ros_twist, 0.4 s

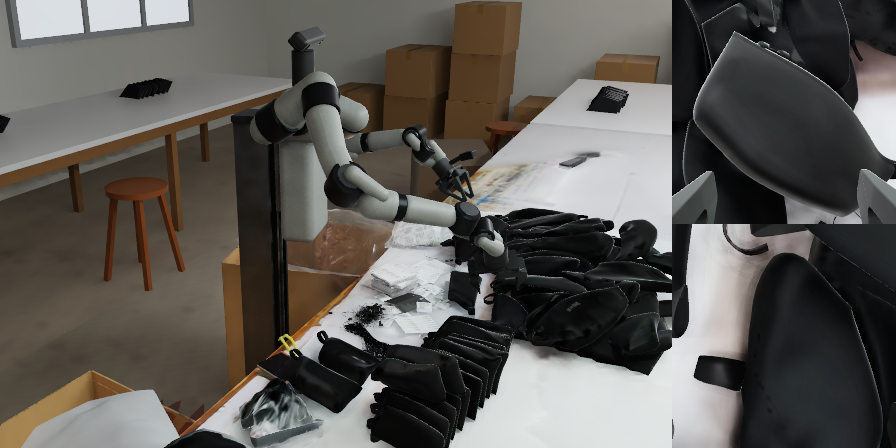R 568 -133 105, 10 37 -92, 97 15 17, 89. L 448 297 197, 69 -24 -68, -26 -96 7, 58. Base. Camera 592 -1799 861, -24 91 -34, 97 25 0

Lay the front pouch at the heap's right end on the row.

right_twist: {linear: {x: 0.009, y: -0.004, z: -0.001}, angular: {x: -0.01, y: 0.00, z: 0.01}}
right_gripper: {position: 0.090}
left_twist: {linear: {x: 0.000, y: 0.000, z: 0.000}, angular: {x: 0.00, y: 0.00, z: 0.00}}
left_gripper: {position: 0.060}
cmd_vel: {linear: {x: 0.000, y: 0.000}, angular: {z: 0.000}}
